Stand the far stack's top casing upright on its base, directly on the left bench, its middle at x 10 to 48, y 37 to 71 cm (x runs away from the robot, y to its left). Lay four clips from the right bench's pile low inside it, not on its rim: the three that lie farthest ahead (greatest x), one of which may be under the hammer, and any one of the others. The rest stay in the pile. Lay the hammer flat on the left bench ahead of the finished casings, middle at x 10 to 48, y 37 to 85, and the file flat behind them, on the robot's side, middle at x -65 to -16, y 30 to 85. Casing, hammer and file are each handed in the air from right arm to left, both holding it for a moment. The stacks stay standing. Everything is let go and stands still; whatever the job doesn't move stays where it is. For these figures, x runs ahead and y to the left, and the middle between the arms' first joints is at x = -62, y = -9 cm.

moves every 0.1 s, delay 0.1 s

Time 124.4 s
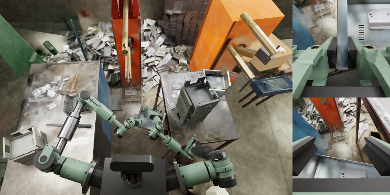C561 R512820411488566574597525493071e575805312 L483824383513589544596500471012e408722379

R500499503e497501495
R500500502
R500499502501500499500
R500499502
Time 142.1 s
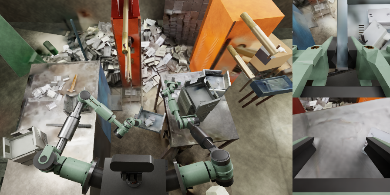C561 R564842491515569570598498480075e561771356 L483824383513589544596500471012e408722379

R500488500
R500483500
R500489500e492500497
R499498500e493499498
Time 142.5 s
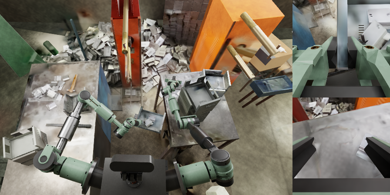C561 R565837491516570570598499479075e561771355 L483824383513589544596500471012e408722379

hold
hold
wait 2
R503500499e500502498
R509501497501504499500e499504496
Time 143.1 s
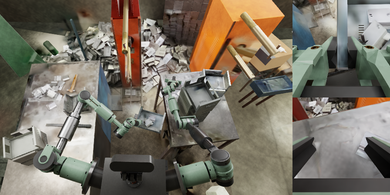C561 R565837490516570570598499479075e559771355 L483824383513589544596500471012e408722379

R517502496503509499500e497505495
R522504494504510497500e495507493
R523504493505511497500e494507492
R521502492506511497500e494507491
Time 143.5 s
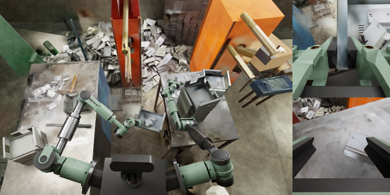C561 R573837489526566571594498467075e558773353 L483824383513589544596500471012e408722379

R518500493506510497500e495507492
R514500494506508497500e496506493
R509499496505505498500e496505494
R504500497503503499500e497503496
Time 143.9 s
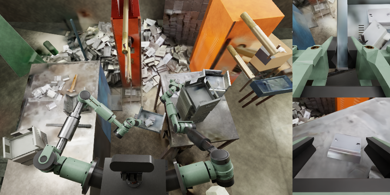C561 R580837486538558572589499454075e556776350 L483824383513589544596500471012e408722379

R502501499e499501499
R501500500
hold
hold
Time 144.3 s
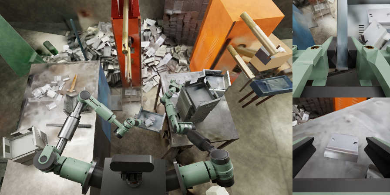C561 R581838485540557572588499452075e555777349 L483824383513589544596500471012e408722379

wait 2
R500505499
R500509499
R501510498
R501509499500501499500
R501510499
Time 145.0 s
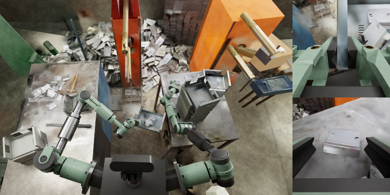C561 R580842484540557572587500451075e556777349 L483824383513589544596500471012e408722379

R501509500
R501504500500500500495
R500500500499500500495
R500500499499500500495
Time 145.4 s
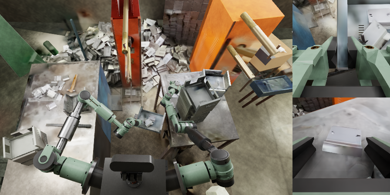C561 R580843485541556572587500451074e557776350 L483824383513589544596500471012e408722379

R500498500500500500494e506503499
R500500499500500500494e506504499
R501501499500500500494
R500501500500500499494
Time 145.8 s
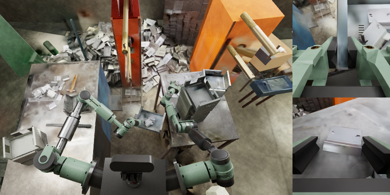C561 R580842485541556572587500451066e558776350 L483824383513589544596500471012e408722379

R500501500500500499494
R500500500500499500495
R501501499499500500494
R501502498499500500495
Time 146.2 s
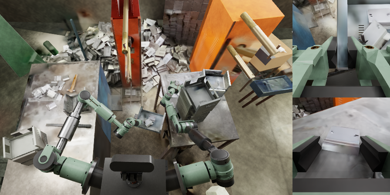C561 R579842486541556573587500451061e558777350 L483824383513589544596500471012e408722379

R500501499500500500495
R500494499500500500507
R499486499
R498479498
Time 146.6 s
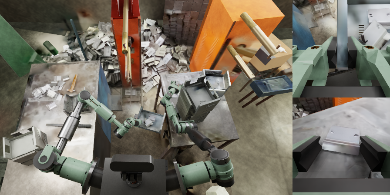C561 R581840485541556572587498451060e558777349 L483824383513589544596500471012e408722379

R496475498
R498486499
R499497499
hold
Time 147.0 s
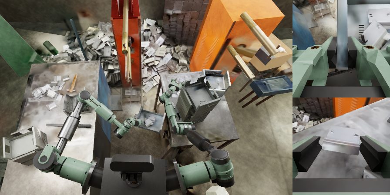C561 R580833485541556572587499451060e555778348 L483824383513589544596500471012e408722379

hold
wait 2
R501498500e500500500
R501493498501501499500e502503497
R502485496503502499500e504508494
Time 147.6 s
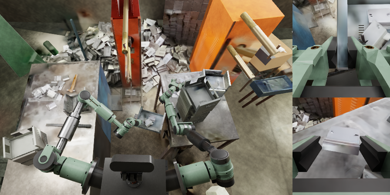C561 R580832484542556572587499451060e555778347 L483824383513589544596500471012e408722379

R500479493504502499500e505512490
R496475488505502499500e507515487
R488473483505501499500e509518483
R479474478505499501500e510520481
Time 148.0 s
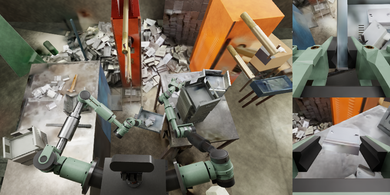C561 R579823480544551574586501448060e557783342 L483824383513589544596500471012e408722379

R470476471505497503500e512521478
R460481463503496504500e513521477
R450487455501494505500e514520476
R443492446500491506500e515521474
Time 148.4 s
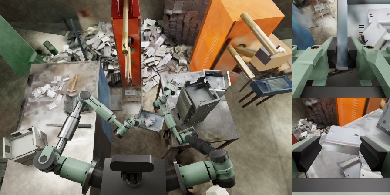C561 R564813468539548579587508452060e562792333 L483824383513589544596500471012e408722379

R439499437498489507500e516520472
R438505430495487508500e516518473
R440508424493486508500e516516474
R445511420492485508500e516515474
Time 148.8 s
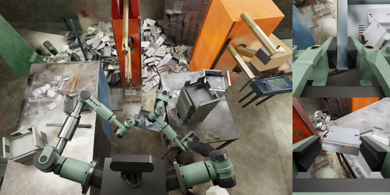C561 R537812441520554582593517466060e568799322 L483824383513589544596500471012e408722379

R451512419491485507500e515513476
R459511422491486505500e513510479
R467509430492487504500e511508482
R476508441493489504500e510507485
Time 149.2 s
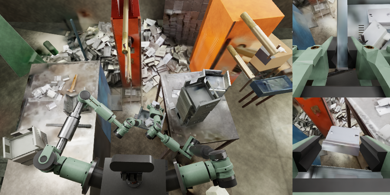C561 R517816409497565576596523484060e573804313 L483824383513589544596500471012e408722379

R484506456494492503500e507505489
R492503474496495501500e504502494
R497501490e501501497
hold
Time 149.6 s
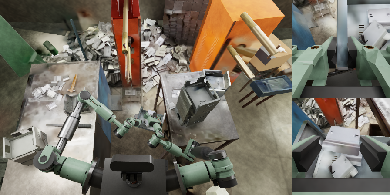C561 R511818394487570570596526492060e576806309 L483824383513589544596500471012e408722379

hold
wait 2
R500506499
R500512498499501499500
R500514498
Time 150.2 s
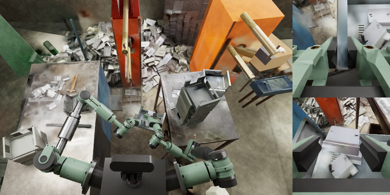C561 R511820393488570570597525492060e576806308 L483824383513589544596500471012e408722379

R500514498499501499500
R500514498499502499500
R500513498
R500513498499501499500
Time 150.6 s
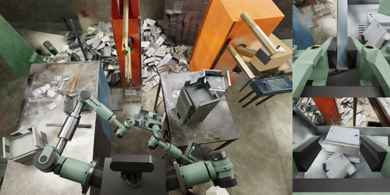C561 R511826392490571569597523490060e576807306 L483824383513589544596500471012e408722379

R500514498498501498500e494501493
R499514498498502498500e493501493
R499513498498502499500
R500507499499501499514
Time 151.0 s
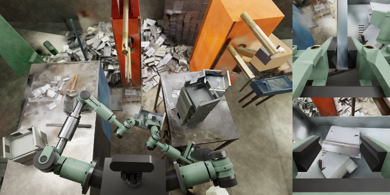C561 R511831391493573568597520488060e575807303 L483824383513589544596500471012e408722379

R500502500500500500509
R500500500500500500507
hold
hold
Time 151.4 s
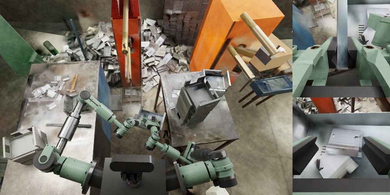C561 R510832391494574567597520487069e575807303 L483824383513589544596500471012e408722379

hold
R500488502501499501500
R500477503503497503500
R500467505504496504500
R501462505503497503500
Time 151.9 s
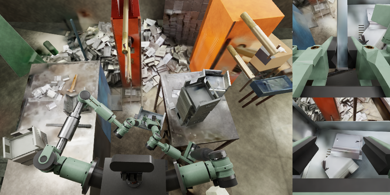C561 R510826392490572569597523490069e575807305 L483824383513589544596500471012e408722379

R503470508503496502507
R506482510503495500507
R506493507502497500506
R502498502e501501497
